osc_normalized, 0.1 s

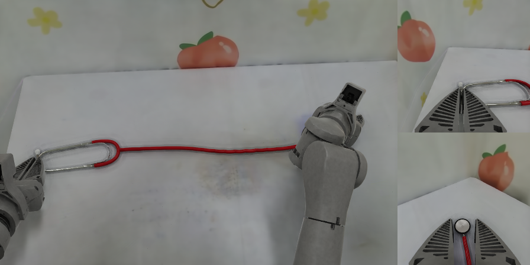R 594 -415 20, 61 -50 -62, -64 -77 -1, 50. L 506 311 19, 82 2 -57, 2 -100 0, 5. Camera 31 -21 828, 55 -4 -84, -7 -100 0

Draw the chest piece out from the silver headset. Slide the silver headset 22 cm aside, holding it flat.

[0.006, -0.003, 0.008, 0.000, 0.000, 0.000, 0.14, 0.007, 0.006, 0.010, 0.005, -0.008, 0.002, 1.00]
